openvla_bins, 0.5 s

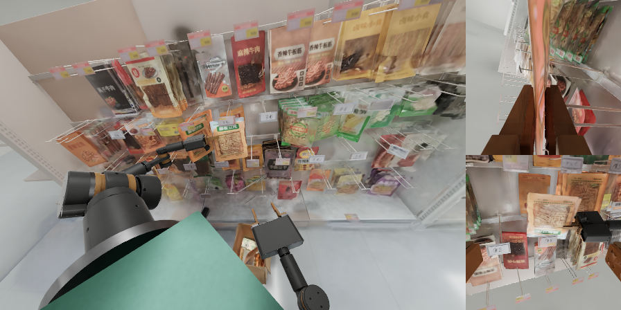R 117 209 607, -27 -61 74, -95 29 -10, 72. L -85 -90 798, 97 -24 5, -11 -28 95, 4. Base. Head 49 43. Camera 1356, -16 -77 -62

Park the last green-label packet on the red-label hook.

128 128 128 128 128 128 254 128 118 134 129 128 129 2 128 128 128 128 128
